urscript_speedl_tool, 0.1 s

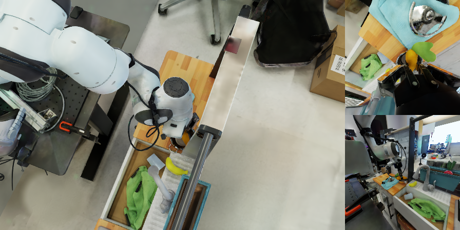R 41 1165 235, 8 98 -18, 89 1 46, 24. Camera 1215, 0 97 25, 100 0 0

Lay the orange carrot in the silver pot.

speedl(in_tool([0.005, 0.003, 0.001, -0.09, 0.03, 0.02]), a=5)
rq_move(107)
